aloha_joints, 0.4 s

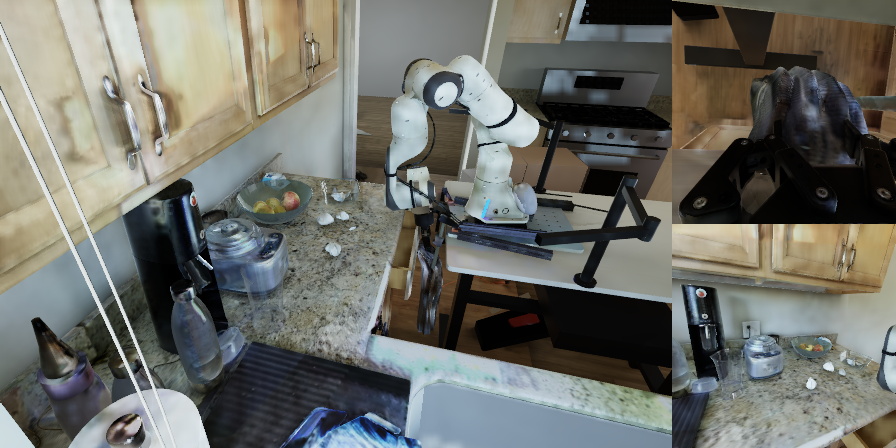R joints 32 48 -9 -148 110 159 -90, 181 36 -124, -24 11 -96, -2 99 12, 57. Camera 275 1339 751, 19 -84 -52, -98 -22 0
[0.552, 0.843, -0.150, -2.587, 1.927, 2.773, -1.564, 0.65]

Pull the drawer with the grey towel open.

[0.549, 0.854, -0.146, -2.577, 1.915, 2.776, -1.553, 0.95]
